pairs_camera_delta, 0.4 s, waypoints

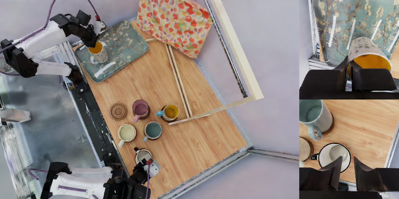R -7 331 748, 55 -28 79, 67 70 -22, 32. L -338 -334 900, 26 -9 96, 61 79 -9, 7. Camera 931, 0 -23 -97

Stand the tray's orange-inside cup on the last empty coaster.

R: position x=+43 y=+36 z=-67 rotation rx=-5.3 ry=-3.4 rz=+26.8 grip=+46 | L: position x=+60 y=+121 z=-66 rotation rx=+0.9 ry=+6.4 rz=+17.7 grip=-7
